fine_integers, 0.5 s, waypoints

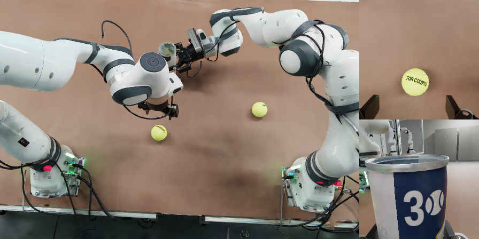R 443 97 123, -34 92 -17, 94 34 -2, 74. L 156 98 175, 1 1 -100, -20 -98 -1, 85. Camera -277 14 1124, 40 0 -91, 5 -100 2
44280,9656,12250,-10583,-14870,-8639,7448,15622,9814,17462,-31181,3096,-90,8461

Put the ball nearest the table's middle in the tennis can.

44280,9659,12254,-10582,-14868,-8641,3485,11279,10633,14942,-31209,3444,11,8520
